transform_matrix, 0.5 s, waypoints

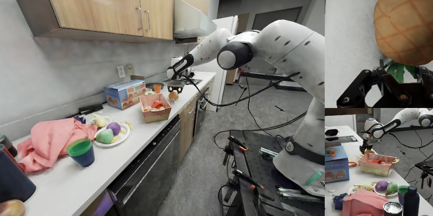R 661 -480 24, 10 -21 -97, 97 22 6, 50. Camera 375 467 399, 36 -81 -46, -92 -39 -4
matrix: -0.199 0.974 0.105 0.661 0.952 0.218 -0.214 -0.480 -0.231 0.057 -0.971 0.024; gripper: 0.050

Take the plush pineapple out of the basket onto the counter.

matrix: -0.204 0.971 0.127 0.662 0.955 0.226 -0.195 -0.482 -0.218 0.081 -0.973 0.021; gripper: 0.010
